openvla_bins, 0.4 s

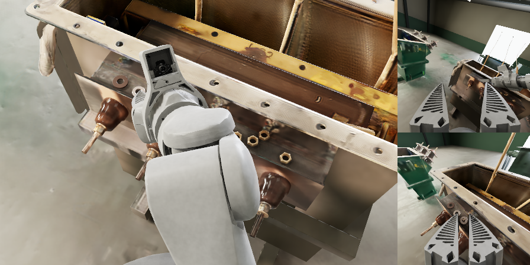R -77 -66 716, -25 -26 93, 94 -30 16, 29. L -289 96 467, 9 -64 77, 95 -19 -26, 119. Camera 1433, 0 -47 -88

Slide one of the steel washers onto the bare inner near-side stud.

128 126 127 129 128 128 44 128 128 128 128 128 128 253
